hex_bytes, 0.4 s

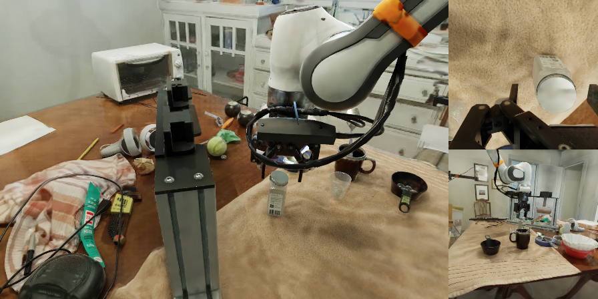R 126 392 522, 0 100 0, -99 0 16, 77. Camera 499, 0 52 86, 100 1 0

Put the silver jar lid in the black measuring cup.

8047FD80A8017FD7F891D
